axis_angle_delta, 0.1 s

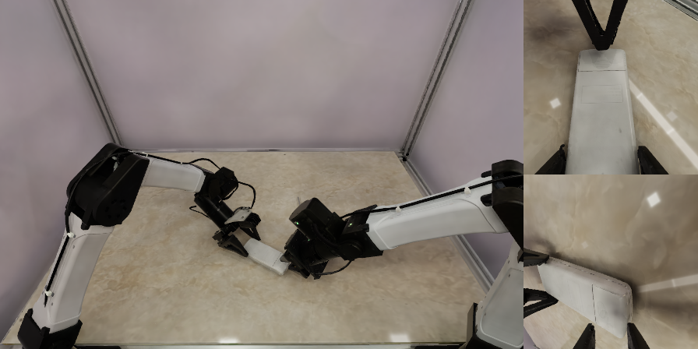R 215 -54 40, 30 47 -83, -45 -70 -56, 24. L 277 42 23, -43 -68 -60, -84 54 0, 53. Camera -166 7 644, 77 0 -64, 0 -100 -1

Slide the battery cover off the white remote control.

right position: 0.1 0.0 -1.3; rotation: -0.54 0.17 -0.83 1.2; gripper: 2.3
left gripper: 1.2
